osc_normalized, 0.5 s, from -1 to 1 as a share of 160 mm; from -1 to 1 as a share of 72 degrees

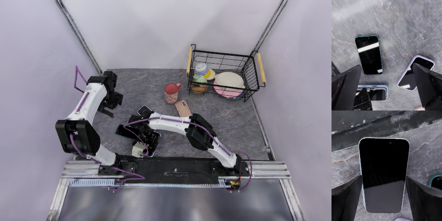R 130 135 38, -40 14 -90, 32 95 1, 71. L 293 325 159, 10 34 -94, 95 -33 -2, 84. Camera -111 14 854, 50 3 -87, 1 -100 -3

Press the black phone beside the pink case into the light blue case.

[-0.016, 0.015, -0.073, 0.001, 0.001, 0.008, 0.27, 0.000, 0.000, 0.000, 0.000, 0.000, 0.000, -1.00]
